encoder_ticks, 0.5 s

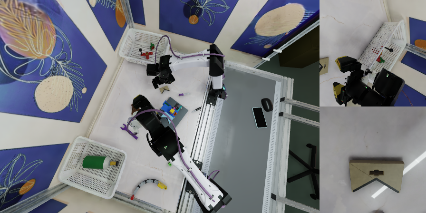R joints 13 116 95 -68 0 61, 380 -223 71, 0 0 -100, -75 -67 0, 92. L joints -32 102 108 -45 10 -93, 406 10 307, 55 -56 -62, 57 -29 77, 93. Camera 293 115 847, 8 -22 -97, -95 -31 -1
2190,3368,3131,1269,2047,2741,92,1683,3205,3278,1541,2165,987,93

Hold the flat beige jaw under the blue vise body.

2190,3368,3131,1261,2049,2743,93,1674,3172,3280,1608,2103,866,93
